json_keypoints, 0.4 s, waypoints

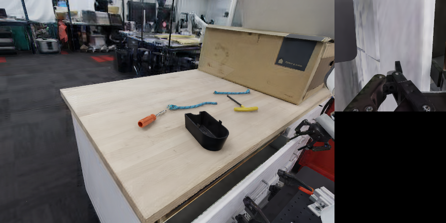R 252 -300 -62, 50 10 -86, 87 0 50, 47. Camera 103 563 385, 68 -56 -47, -59 -80 8
{"arm": {"points": [192.5, -311.8, 41.0, 223.1, -299.7, -79.1, 280.9, -299.4, -45.8]}}

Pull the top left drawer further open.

{"arm": {"points": [181.2, -307.0, 40.0, 206.3, -293.5, -81.1, 264.8, -294.6, -51.2]}}
